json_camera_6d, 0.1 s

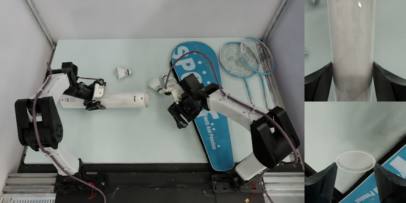R 131 78 966, -35 33 88, 64 -60 48, 64. L -203 -6 995, 78 23 58, -7 95 -29, 63. Camera 947, -2 -51 -86
{"right": {"position": [0.131, 0.078, 0.966], "rotation": [-0.682, -0.731, 0.004, 0.644, -0.598, 0.477], "gripper": 0.064}, "left": {"position": [-0.203, -0.006, 0.995], "rotation": [0.624, -0.188, -0.758, -0.066, 0.954, -0.291], "gripper": 0.063}}

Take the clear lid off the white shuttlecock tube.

{"right": {"position": [0.144, 0.103, 0.969], "rotation": [-0.631, -0.721, 0.289, 0.768, -0.527, 0.363], "gripper": 0.050}, "left": {"position": [-0.201, -0.005, 0.993], "rotation": [0.620, -0.187, -0.762, -0.072, 0.953, -0.293], "gripper": 0.048}}
